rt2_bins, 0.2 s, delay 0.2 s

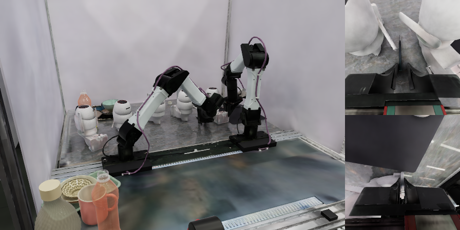R 252 -334 50, 0 -16 -99, -96 -26 4, 10. L 275 -175 19, 89 -15 -43, -17 -99 0, 29. Camera -951 423 584, 88 -30 -37, -32 -95 0

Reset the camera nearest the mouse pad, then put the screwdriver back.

0 128 128 128 128 128 128 254 128 128 128 129 128 128 166
